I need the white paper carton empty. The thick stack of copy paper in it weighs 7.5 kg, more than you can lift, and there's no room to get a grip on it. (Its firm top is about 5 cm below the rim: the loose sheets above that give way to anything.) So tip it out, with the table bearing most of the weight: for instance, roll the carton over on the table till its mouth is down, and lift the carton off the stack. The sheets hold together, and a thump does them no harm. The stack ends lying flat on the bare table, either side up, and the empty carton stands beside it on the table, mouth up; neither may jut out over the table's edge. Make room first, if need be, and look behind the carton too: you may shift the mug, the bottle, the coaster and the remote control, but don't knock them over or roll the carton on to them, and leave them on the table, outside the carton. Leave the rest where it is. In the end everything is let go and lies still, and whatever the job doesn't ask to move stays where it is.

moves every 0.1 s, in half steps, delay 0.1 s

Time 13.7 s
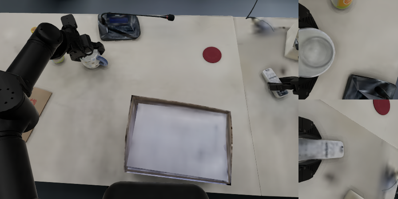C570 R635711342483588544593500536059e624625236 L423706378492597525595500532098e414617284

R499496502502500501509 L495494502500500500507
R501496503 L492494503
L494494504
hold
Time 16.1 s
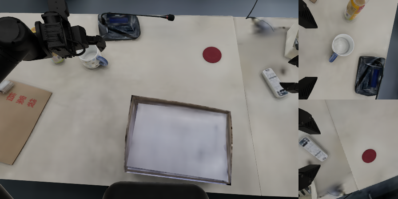C570 R618666331489591541535465587075e630596217 L436664356495595530598499520108e387605269

R459468484502474486500 L541470457503508499500
R464470488503478488500e496470489 L538472465503506499500e490476489
R465470486503478488500e496468489 L537472462503506499500e492472490
R459472479500474485500 L538468456504508502500
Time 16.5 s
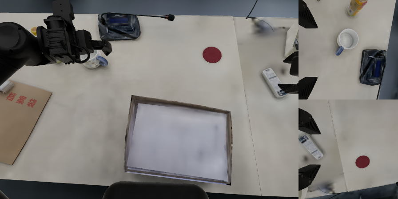C570 R611660328491591541519462590075e630592215 L442659349497595531599498516108e385603267

R464478484501478487500 L534474463502508501500
R465474486501478487500 L537474462502506501500
R460470482502474486500 L541468457502506501500
R465472486502478490500 L539472463503508499500
